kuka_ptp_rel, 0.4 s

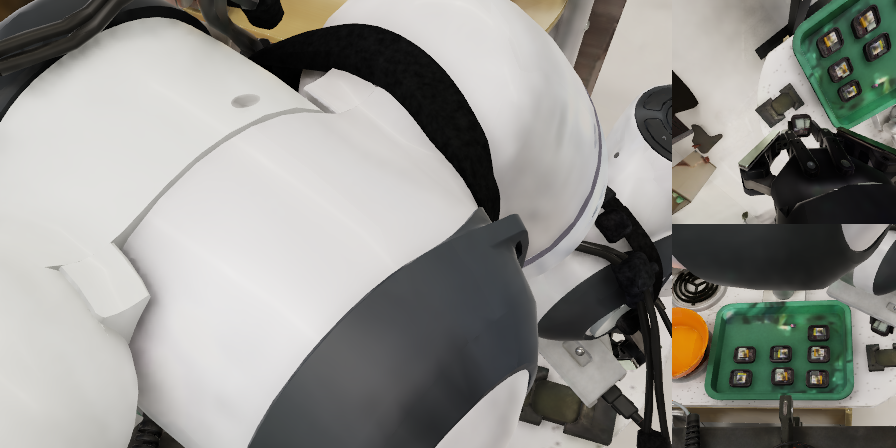R joints -21 56 -4 -98 9 154 -2, 575 -264 60, 0 2 -100, 49 87 1, 36. Camera 153 -209 954, 44 18 -88, 38 -93 0

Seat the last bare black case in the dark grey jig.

PTP_REL {A1 4.98, A2 -0.27, A3 -5.66, A4 -3.21, A5 11.29, A6 0.97, A7 26.03}
GRIP(26.0)
